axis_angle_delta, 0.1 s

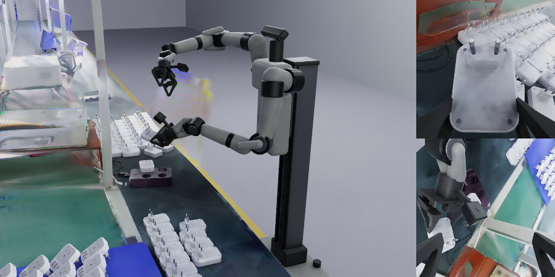R 441 -159 355, 19 67 -72, 54 54 65, 89. L 489 -167 130, 55 -74 -39, -70 -66 27, 56. Camera 921 1695 819, -32 -88 -34, -94 35 0

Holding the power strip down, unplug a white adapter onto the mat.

right position: 0.0 0.1 0.3; rotation: -0.91 -0.38 0.14 10.3; gripper: 9.0
left position: 1.3 -1.8 -1.4; rotation: 0.99 0.00 -0.15 10.0; gripper: 1.5
